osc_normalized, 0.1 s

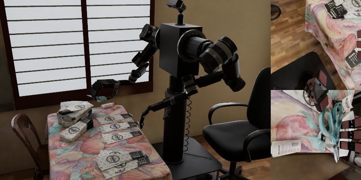R 494 -338 138, 43 83 -36, 85 -51 -15, 75, tips -33 88 164, -3 173 196, -10 196 171, -10 212 140. L 206 170 113, -3 -69 -72, -82 -40 42, 117, tips -33 -92 164, 55 -216 210, 50 -244 186, 47 -261 153. Camera 947 1677 957, -32 -88 -34, -94 34 0

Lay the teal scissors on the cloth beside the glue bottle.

[-0.035, -0.001, -0.010, 0.000, 0.000, 0.000, -0.27, 0.000, 0.000, 0.000, 0.000, 0.000, 0.000, 0.000, 0.000, 0.000, 0.000, 0.000, 0.000, 0.000, 0.000, 0.000, 0.000, 0.000, 0.000, -0.92, 0.000, 0.000, 0.000, 0.000, 0.000, 0.000, 0.000, 0.000, 0.000, 0.000, 0.000, 0.000]
